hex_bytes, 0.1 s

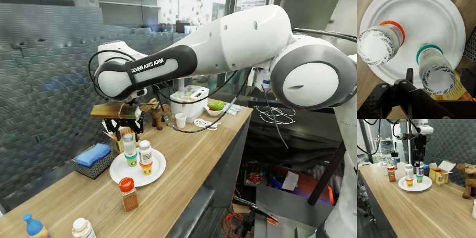R -192 403 554, 0 100 1, -100 0 6, 63. Camera 530, 0 49 87, 100 0 0

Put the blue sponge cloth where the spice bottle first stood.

81A8507507D18098553D0
